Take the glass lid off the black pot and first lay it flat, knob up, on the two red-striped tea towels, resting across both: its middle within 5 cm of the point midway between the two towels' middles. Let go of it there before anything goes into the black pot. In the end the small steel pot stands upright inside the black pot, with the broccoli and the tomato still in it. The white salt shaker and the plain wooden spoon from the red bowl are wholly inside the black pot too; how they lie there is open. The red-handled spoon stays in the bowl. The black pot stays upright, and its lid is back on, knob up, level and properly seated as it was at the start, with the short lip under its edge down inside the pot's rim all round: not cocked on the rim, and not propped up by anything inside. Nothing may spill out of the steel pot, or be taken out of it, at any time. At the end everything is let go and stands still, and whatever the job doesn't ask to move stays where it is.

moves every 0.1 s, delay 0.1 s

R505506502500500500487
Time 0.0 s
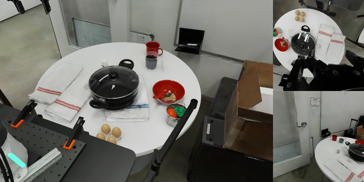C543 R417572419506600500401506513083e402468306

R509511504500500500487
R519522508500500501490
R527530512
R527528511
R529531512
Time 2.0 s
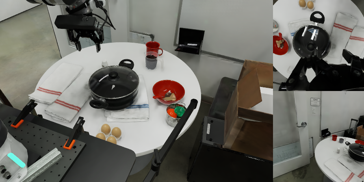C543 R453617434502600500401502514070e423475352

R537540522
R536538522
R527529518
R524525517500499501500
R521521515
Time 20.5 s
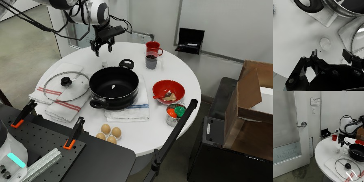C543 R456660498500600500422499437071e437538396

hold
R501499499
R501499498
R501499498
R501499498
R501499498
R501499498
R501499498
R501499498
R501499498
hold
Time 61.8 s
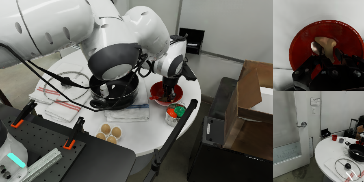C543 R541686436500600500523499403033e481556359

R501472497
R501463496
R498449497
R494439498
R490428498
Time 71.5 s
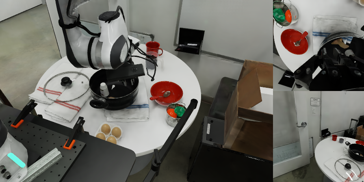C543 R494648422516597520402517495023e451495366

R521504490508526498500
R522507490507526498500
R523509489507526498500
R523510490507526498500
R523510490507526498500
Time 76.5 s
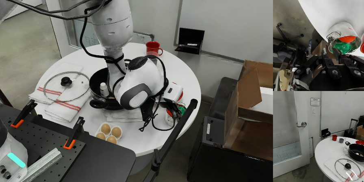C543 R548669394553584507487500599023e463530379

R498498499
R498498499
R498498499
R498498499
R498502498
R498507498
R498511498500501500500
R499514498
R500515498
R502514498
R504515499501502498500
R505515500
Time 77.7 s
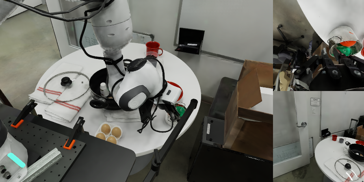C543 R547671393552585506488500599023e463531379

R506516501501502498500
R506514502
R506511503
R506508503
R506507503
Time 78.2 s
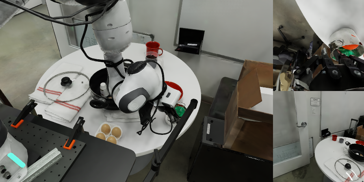C543 R547674393552585506488501599023e463533379

R505506503
R505506502
R504506502
R503505501
R502502501
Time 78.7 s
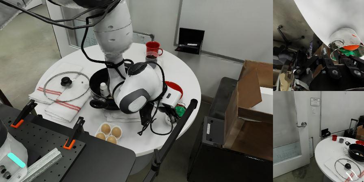C543 R548675393553585506489500599023e463535380

hold
R501498500
R500497500
R500498500
R500498499
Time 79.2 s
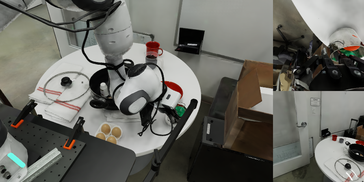C543 R548676394554584506489499599023e463537380

R500498499
R500498499
R500498499
R500498499
R500499499
R499499499
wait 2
R499499499500500500477
R499499499500500500477
R499499499500500500480
R499499499500500500489
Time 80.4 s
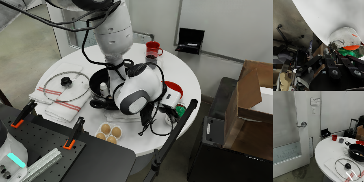C543 R548676394554584506489500599008e463537380

R499499499500500500494
R499499499500500500494
R499499499500500500494
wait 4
R498491500
R497483500
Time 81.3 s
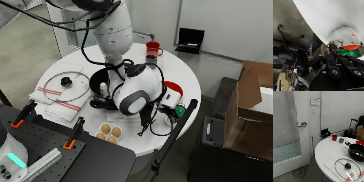C543 R548676393554584506490500599005e463536380

R494465503
R491450506
R486435513
R481426518
R472425523
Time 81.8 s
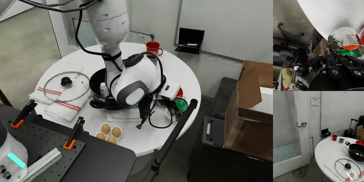C543 R547663395556583507490499599005e459526380

R465427526499499503494
R458445527499496504494
R455463527499494504494
R456477524498492503494
R471487514498494502494
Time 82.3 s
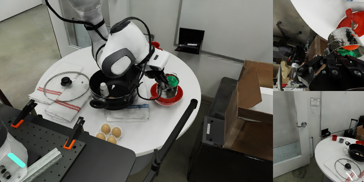C543 R534641407555583509487498599005e442507382

R473493515498494501494
R473495519498493501494
R469496524498492500494
R475495521499493500494
R473494524499493500494
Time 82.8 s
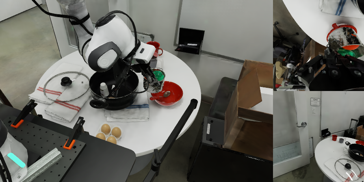C543 R521640414553584512480499598005e434503384

R473494525500492499494
R469493528500492499494
R476493523500493499494
R474494524500493499494
R472494526500492499494
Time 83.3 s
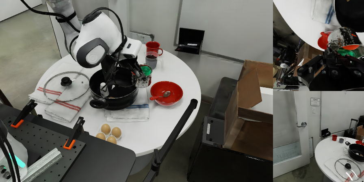C543 R509640422551584515473499596005e426503386

R469494529500491499494
R475494524500493499494
R473495526500493499494
R471495527500492499494
R468496530500491499494
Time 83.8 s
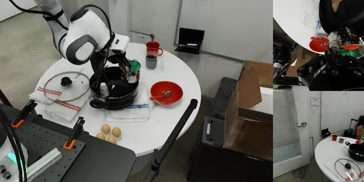C543 R498640430550584520465499594005e418502387

R476496524500493499494
R480509521499494499494
R484522519499495499494
R486534518499495499494
R493545516500496499494
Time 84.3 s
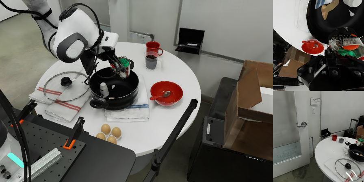C543 R487642437548585523458499591005e411504388

R500552516501498498494
R507556514e513554526
R510546513
R510543514
R508539515
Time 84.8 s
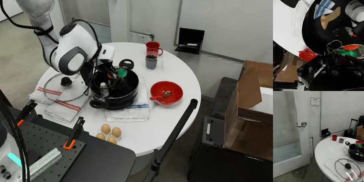C543 R484657437548585522457501590005e412515394

R506536516503498500494
R505532516503498500494
R505528514e508530508
R505522514e505525507
R505519513
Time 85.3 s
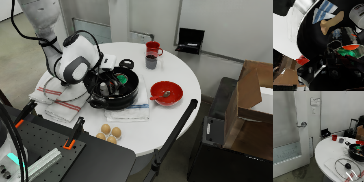C543 R484666438548585522457501590005e414524398

R506516512
R506516512
R506516512
R506517511
R506516511
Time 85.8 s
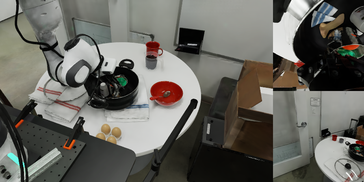C543 R484670438548585523457500590005e414528399

R506513511
R505510511
R505508511
R505507511
R505507509
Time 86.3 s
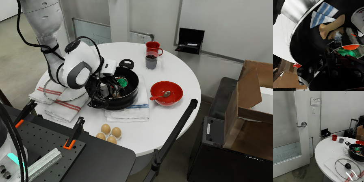C543 R484672439548584523456500590005e414531399

R504506505
R503504502
hold
hold
R497499501
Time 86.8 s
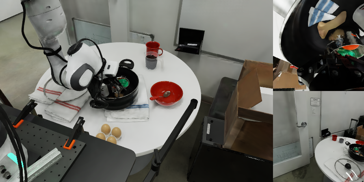C543 R486674441549584525456499590005e416533400

R497498500
R497498500
R497498499
R498498499
R498498499
R499498499
R499498499
R499498499499501500515
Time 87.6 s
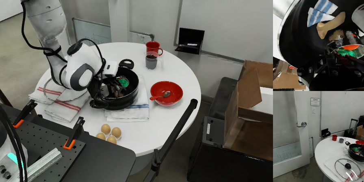C543 R486674441548584525455499590005e416533400

R499498499499501500515
R499498499499501500515
R499499497499501500506
R500500496
R500501495
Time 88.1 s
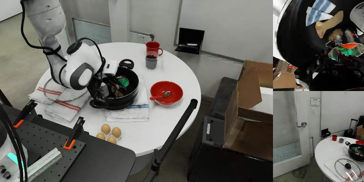C543 R486673442549584525456499590021e415533400

R500501496
R501500498
hold
hold
hold
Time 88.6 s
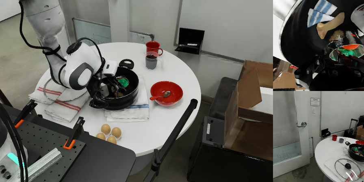C543 R485674441549584524456500590021e415533400

R500492500
R500485500
R499468500
R499454500
R495438500
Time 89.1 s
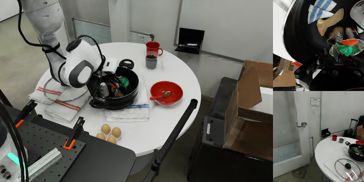C543 R486669441549583524457499590021e413529399

R490428499
R476439501497497504540
R462453503495494507540
R456467504494493509540
R454481506493492508538
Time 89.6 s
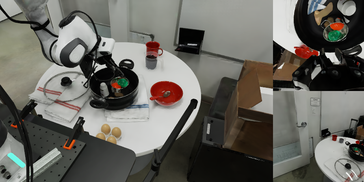C543 R481649443546586524455500589037e406511392

R455490507493492508530
R455497509493492507521
R469499507496494505512
R470500509496494505500
R469500510495493505500
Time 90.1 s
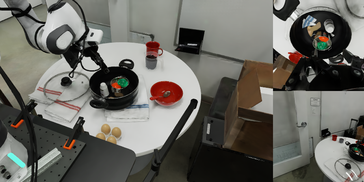C543 R463646446535592520448501585071e398502386

R463500513494492506500
R472498513496493504500
R470498516497493505500
R469499517496493506500
R464500519495492507500
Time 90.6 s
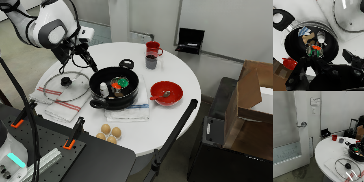C543 R449647448526595516442503582071e394500384

R473499518497493505500
R470499519497493505500
R467501518496492505500
R461502520495491507500
R470501518497493505500
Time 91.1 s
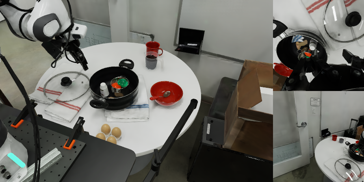C543 R436647451517598511437502577071e391498382

R469501519496493505500
R467502519496492506500
R461503521495492507500
R471503519497493505500
R473510518496493505500
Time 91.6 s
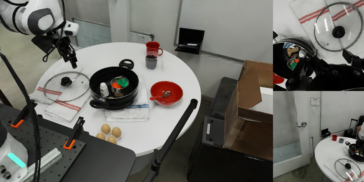C543 R421647455507600506431501572071e390498381

R473518517496493505500
R470526519495492506500
R479539519497494504500
R489550518498496502500
R497557516
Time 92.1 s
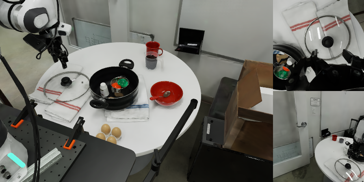C543 R408651457499600500426499567071e390501383

R502549515
R504545516
R504540517503499499500
R504537517503499499500
R504534516503499500500
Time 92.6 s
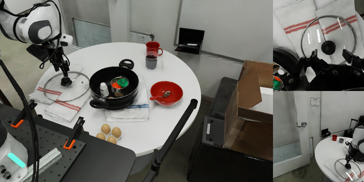C543 R407665457499600497425501566071e390511390

R505531515503499500500
R505525514503500500500
R505523514504500500500
R504521514504500500500
R504521513503500500500
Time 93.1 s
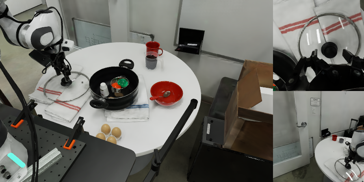C543 R407671457499600497425501566071e390516392

R504522512503500500500
R504522513503500500500
R504520512503500500500
R504517512503500500500
R504514512503500500500
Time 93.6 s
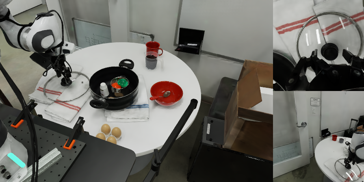C543 R407674458499600497425501566071e390519394

R504513512503500500500
R504511510
R504508507
R502505504
R500501502
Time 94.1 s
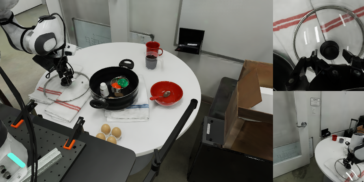C543 R408678460499600499425500566071e392522395

R498498500
R498497499
R499497498
R500497498
R500497498
R500497498
R500497498
R500497498
R500497498
R500497498500500499460
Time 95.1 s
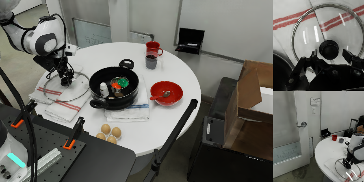C543 R408678461499600500425499566071e392523395

R500498498500500499460
R500498497500500499460
R502499497500500499460
R502499498500500500460
R502499499500500500460
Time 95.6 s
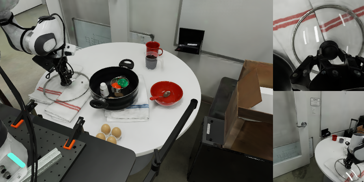C543 R407678461499600500425499566046e391522395

R502499499500500500460
R501499499500500500460
hold
hold
hold
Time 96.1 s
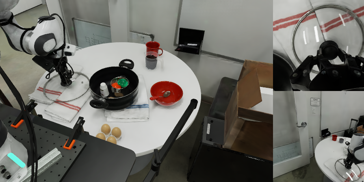C543 R408678460500600500425500566046e391522395

hold
R501492501
R500484501
R500468501
R498453502
R497436502
R495424500
R498418497
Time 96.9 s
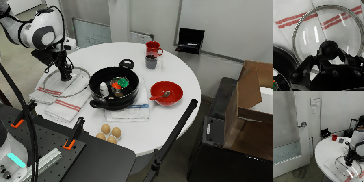C543 R409667461500600501425499566046e391514391

R502417494
R516436488
R528455485
R536472483
R542486484
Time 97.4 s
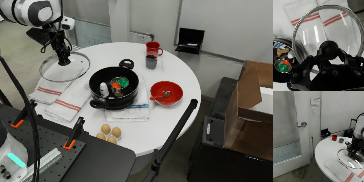C543 R414644460499600502425499566046e393497382

R545493487
R545495490
R546495493
R545494495
R544494496
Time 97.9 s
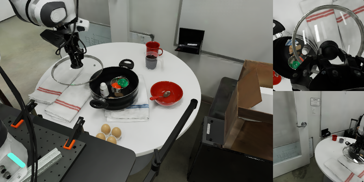C543 R431644452500600499426500567046e400495381

R544494497
R545494497
R545494497
R545495497
R545495498
